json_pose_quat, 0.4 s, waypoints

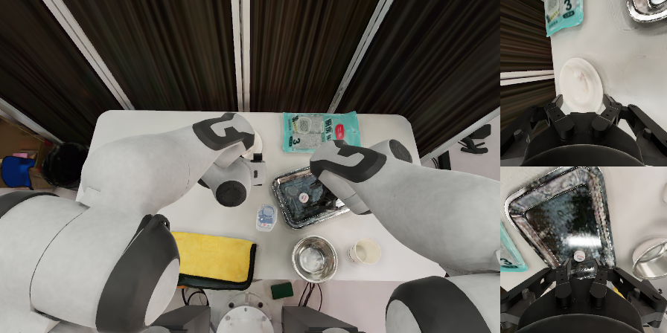R 443 -214 68, -1 35 -94, -100 -1 1, 48. L 578 38 59, 64 1 -77, -77 -1 -64, 84. Camera 189 -5 896, 39 0 -92, 1 -100 1
{"right": {"position": [0.443, -0.214, 0.068], "rotation": [0.123, -0.699, 0.693, 0.128], "gripper": 0.048}, "left": {"position": [0.578, 0.038, 0.059], "rotation": [0.243, -0.668, 0.662, -0.239], "gripper": 0.084}}

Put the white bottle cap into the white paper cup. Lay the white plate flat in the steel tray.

{"right": {"position": [0.451, -0.202, 0.040], "rotation": [0.124, -0.701, 0.690, 0.127]}, "left": {"position": [0.574, 0.039, 0.035], "rotation": [0.241, -0.663, 0.668, -0.238], "gripper": 0.085}}
